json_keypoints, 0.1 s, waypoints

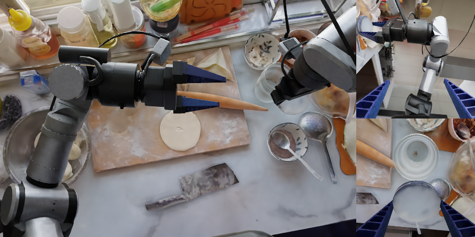R 394 -327 177, 0 0 -100, 17 -99 0, 84. L 383 -104 378, -20 -98 0, 17 -3 98, 103. Camera 201 8 1013, 22 -4 -97, -18 -98 0
{"right": {"points": [394.4, -326.5, 297.1, 384.8, -275.2, 177.0, 402.8, -378.0, 177.1]}, "left": {"points": [408.0, 13.8, 378.1, 393.9, -105.8, 438.5, 373.0, -101.6, 317.8]}}

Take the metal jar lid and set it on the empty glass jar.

{"right": {"points": [413.8, -324.2, 296.7, 408.9, -292.5, 176.8, 420.1, -354.6, 176.6]}, "left": {"points": [408.0, 13.3, 378.8, 394.4, -106.7, 438.9, 373.6, -101.9, 317.5]}}
